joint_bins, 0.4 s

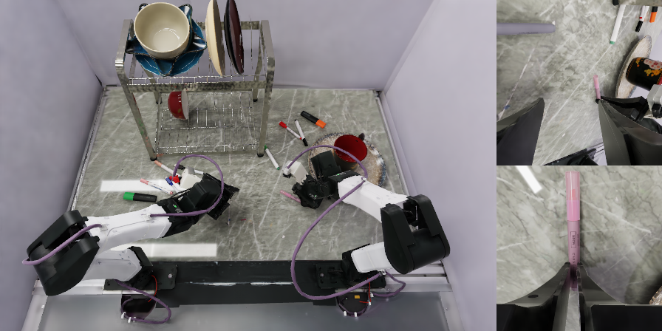R joints 18 81 36 -23 -19 -35, 235 -189 19, 25 43 -87, 85 -52 -2, 10. L joints -52 71 28 0 -18 -93, 223 53 85, 68 -36 -64, 45 -49 75, 61. Camera -172 20 956, 50 -3 -87, -1 -100 2

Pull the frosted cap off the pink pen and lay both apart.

134 137 164 98 114 176 0 108 174 146 167 111 119 174
